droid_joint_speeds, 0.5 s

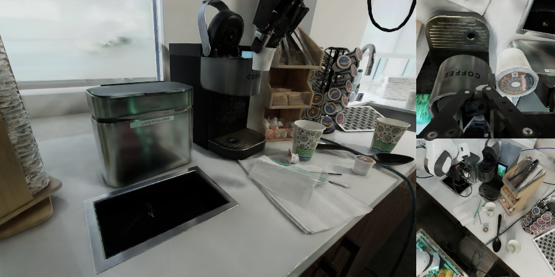R joints 23 -12 -11 -124 -5 139 6, 589 120 321, 43 8 -90, -15 99 1, 50. Camera 275 482 315, 74 -54 -41, -57 -82 4

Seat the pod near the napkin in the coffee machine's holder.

[-0.02, 0.29, -0.13, 0.49, 0.13, -0.19, -0.19, 0.89]
